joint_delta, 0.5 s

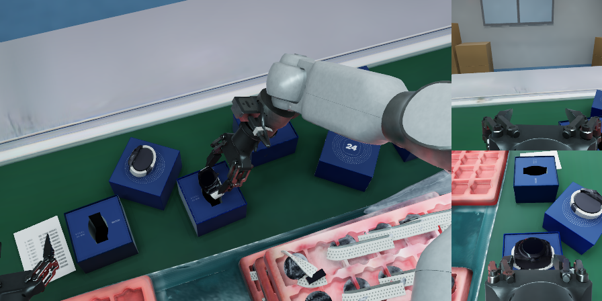R joints 42 54 -114 65 67 9 -57, 559 -173 120, -5 52 -85, 100 8 -1, 65. L joints 75 -77 -32 -117 -9 29 4, 528 214 165, 95 -13 -28, -14 -99 1, 89. Camera 99 -49 1036, 49 -16 -86, -32 -95 0

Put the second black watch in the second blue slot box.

R490504505495501511506486
